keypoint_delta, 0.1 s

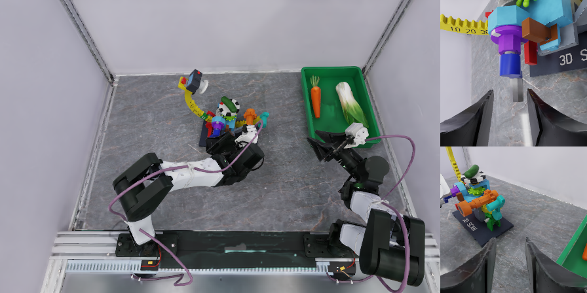R 262 746 441, -63 -15 76, 77 0 64, 33. L -56 826 471, -27 31 91, 62 78 -8, 39. Camera 948, -4 88 48, 100 4 0

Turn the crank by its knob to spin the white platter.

R500500500503500503496500497 L496508503503504500498496501
